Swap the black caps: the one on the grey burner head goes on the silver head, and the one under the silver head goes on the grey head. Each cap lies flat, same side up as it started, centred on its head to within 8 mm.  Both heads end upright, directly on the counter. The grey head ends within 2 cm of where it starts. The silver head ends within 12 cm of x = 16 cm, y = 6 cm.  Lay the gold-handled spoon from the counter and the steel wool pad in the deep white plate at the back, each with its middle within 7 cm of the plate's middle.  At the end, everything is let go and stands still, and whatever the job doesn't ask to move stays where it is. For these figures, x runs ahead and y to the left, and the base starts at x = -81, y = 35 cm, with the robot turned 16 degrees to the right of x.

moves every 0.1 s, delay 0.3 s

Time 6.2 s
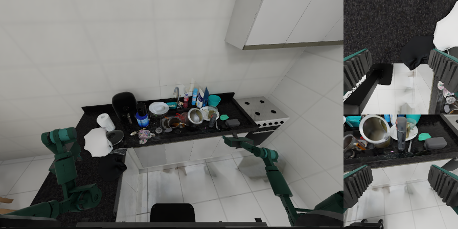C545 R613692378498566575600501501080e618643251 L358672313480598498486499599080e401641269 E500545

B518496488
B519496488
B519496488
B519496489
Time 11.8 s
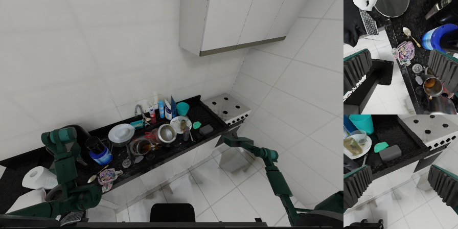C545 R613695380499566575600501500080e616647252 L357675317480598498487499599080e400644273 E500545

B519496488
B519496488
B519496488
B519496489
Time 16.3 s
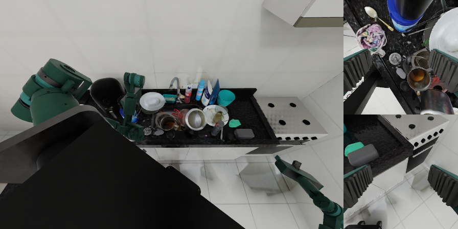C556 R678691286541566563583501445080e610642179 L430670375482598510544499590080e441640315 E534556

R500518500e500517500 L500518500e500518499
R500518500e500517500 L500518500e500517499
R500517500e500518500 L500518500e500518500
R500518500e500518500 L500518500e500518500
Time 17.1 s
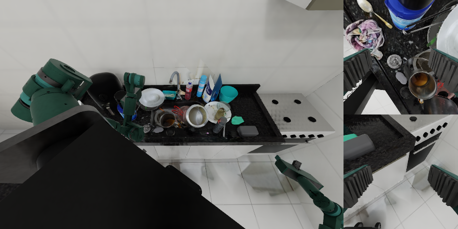C556 R678689289541566563584501445080e610641181 L430669377482598509544499590080e441638317 E534556

R500518500e500517500 L500518500e500517500
R500511500e500512500 L500512499e500512500
R500506500e500506500 L500506499e500506500
R500503500e500504500 L500503500e500503501
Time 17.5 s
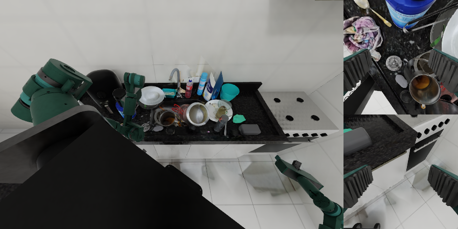C556 R680689289541566563584501445080e612640181 L432669377482598509544499590080e443637317 E534556

R500503500e500505500 L500502500e501504502
R500503500e501506500 L500502500e501505502
R500503500e501504500 L500504500e500504501
R500502500e500503500 L500503500e500503500
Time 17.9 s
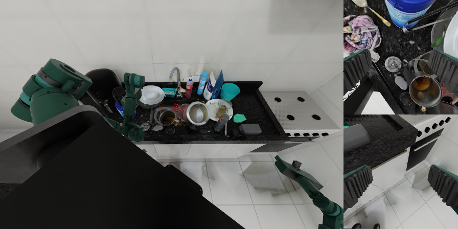C556 R676690287541566563583501445080e608641179 L428670376482598510544499590080e439639316 E534556

R500503500e500504500 L500503500e501504501
R500503500e500505500 L500503500e501505502
R500503500e501506500 L500503500e501506503
R501504500e500505500 L500504500e500504501
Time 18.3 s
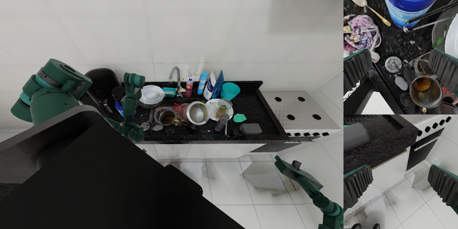C556 R676690287541566563583501445080e608641179 L428669376482598510544499590080e439639316 E534556

R500503500e500504500 L500502500e500503501
R500503500e500504500 L500502500e501504502
R500502500e500505500 L500503500e501505502
R500502500e501506499 L500503500e501506502
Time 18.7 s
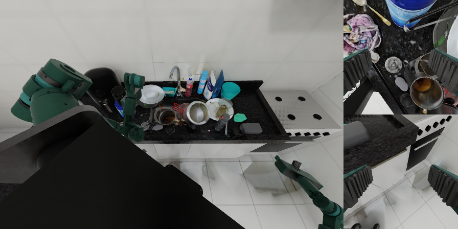C556 R676690287541566563583501445080e608641179 L428669376482598510544499590080e439639316 E534556

R500504500e501505500 L500504500e500505501
R500503500e500504500 L500503500e500503501
R500503500e500505500 L500503500e501504501
R500503500e500506500 L500503500e501505502
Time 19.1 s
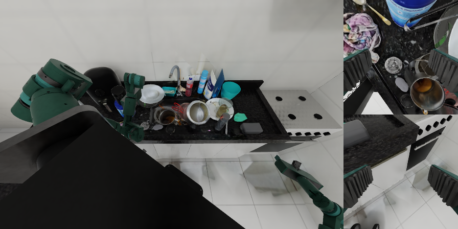C556 R677693287541566563583501445080e609645180 L429673377482598509545499590080e440643317 E534556

R500502500e500503500 L501502500e500503501
Re500501500 Le500501501
Re500501500 Le501501501
Re500501500 Le501501501
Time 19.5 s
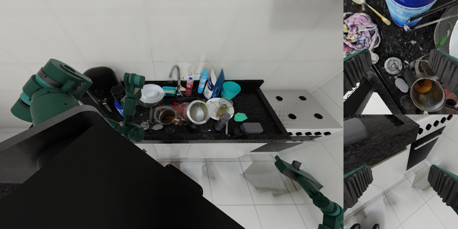C556 R677694287541566563583501445080e609645180 L429673377482598510545499590080e440642317 E534556

Re500501500 Le500501501
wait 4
L508508496500497500477
L517514492499493500477
L527521487499489498486
L533526483499485496500
L538529481498484494500e513498477
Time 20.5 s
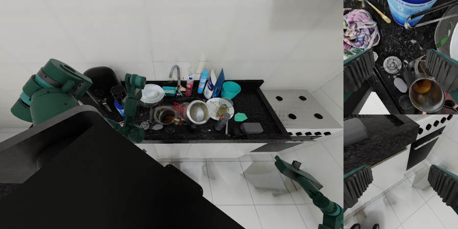C556 R677694287541566563583501445080e609645180 L432676375482598508540500592061e443642314 E534556

L539530481498484493500e508498478
L539531481498484493500
L539531480499484492500
L535527483500486494500e500499479
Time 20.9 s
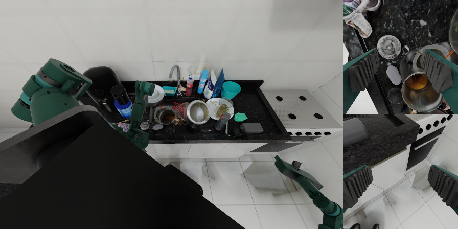C556 R677694287541566563583501445080e609645180 L449687369489599503516499599059e450641304 E534556

L530524485500487496500e494501485
L522521487500490497500
L517517491500492498500
L510513494500496499500e489504498
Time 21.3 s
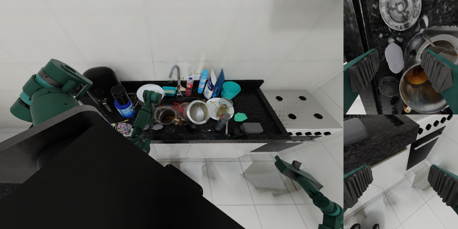C556 R677694287541566563583501445080e609645180 L464699362498600501492499600059e452639295 E534556

L505510496500498499500e482507502
L501506498
L499502499
hold
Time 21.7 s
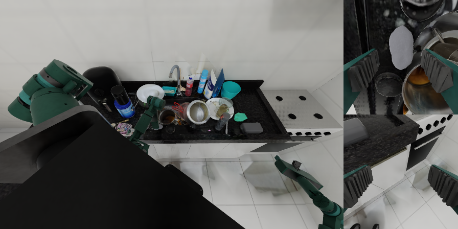C556 R677694287541566563583501445080e609645180 L469705358500600500484500599059e450640292 E534556

hold
hold
hold
L498507502501504501500
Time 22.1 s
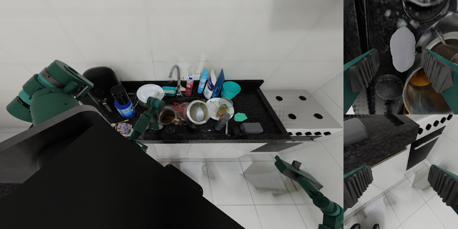C556 R677694287541566563583501445080e609645180 L469706358500600500484500599059e447641293 E534556

L495514504502508501500
L495514503501507500500e476507505
L497512501501504500500e474507508
L498510501
L498509500
L499505500
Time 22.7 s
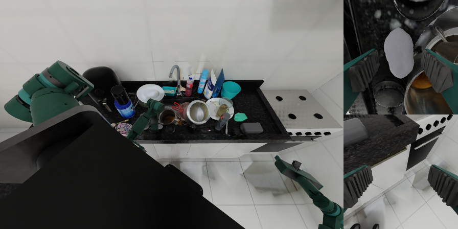C556 R677694287541566563583501445080e609645180 L468711359500600503493497600059e442642294 E534556

Le492502505
Le492502505
hold
hold
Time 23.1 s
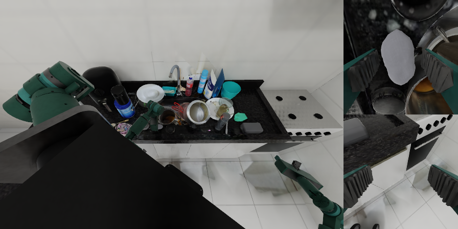C556 R677694287541566563583501445080e609645180 L468713359500600503494497600059e439643294 E534556

hold
L500502500
L500503500
L500503500
L500503500e484503509
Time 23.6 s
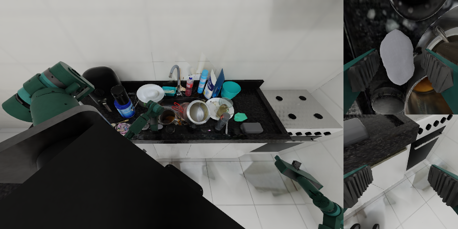C556 R677694287541566563583501445080e609645180 L468713359500600503494497600059e436643295 E534556

L499503500e481504512
L499503499
L499503499
L500503500
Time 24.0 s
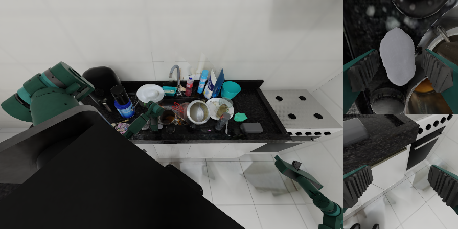C556 R677694287541566563583501445080e609645180 L468714359500600503494497600059e434644297 E534556

L500500500
L500500500
hold
hold
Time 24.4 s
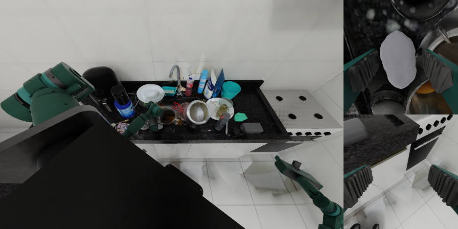C556 R677694287541566563583501445080e609645180 L467715359500600503494497600059e432644298 E534556

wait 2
L500500500500500500473
L500501500500500500473e494501504
L500501501500500500482e494501504
L499500501500500500492
L500500500500500500492
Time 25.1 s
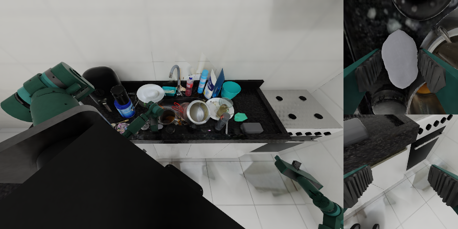C556 R677694287541566563583501445080e609645180 L468715359500600502494498600039e432644298 E534556

L500501500500500500492
hold
hold
hold
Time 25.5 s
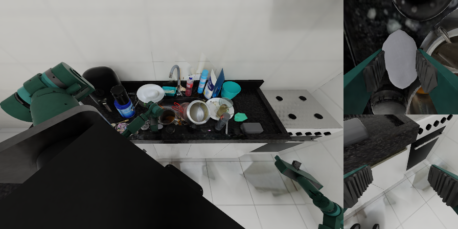C556 R677694287541566563583501445080e609645180 L468715359500600503494497600039e431644298 E534556

hold
L500490502
L501479504
L501475505
L500476505501501500490e494501514
L498480511501502500490e490502520
L495485517500503500490
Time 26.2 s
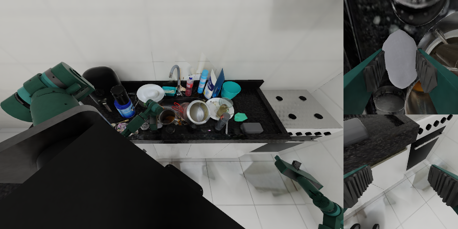C556 R677694287541566563583501445080e609645180 L467708360500600502494498600039e431644301 E534556

L495485524501504500490
L494484529501505501490
L492480538502506501490
L491477546503507500490
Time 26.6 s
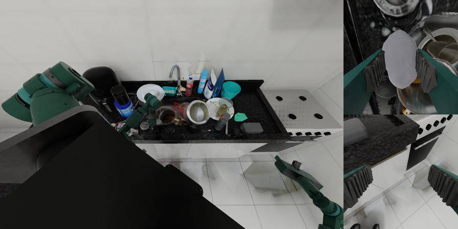C556 R677694287541566563583501445080e609645180 L466700367500600504499496600039e429644310 E534556

L491478546503506500490
L492480544504506500490
L493484541504506500490
L493486539503506500490
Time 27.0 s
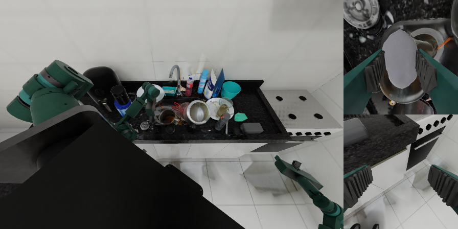C556 R677694287541566563583501445080e609645180 L462691385500600508509492599039e429642324 E534556

L493489538503506500490
L492491539504505500490
L492493540504505500490
L491495541503506500490
